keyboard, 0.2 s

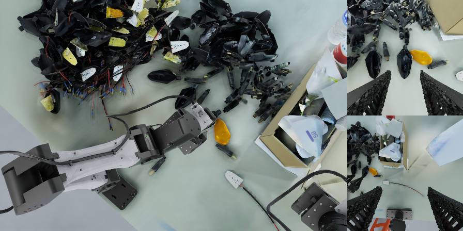R 312 745 -8, 28 89 37, 77 2 -63, 94. L 65 982 209, 53 75 39, 59 0 -80, 60. Camera 1052, 0 97 24, 100 0 0

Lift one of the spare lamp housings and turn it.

L> r1 w1
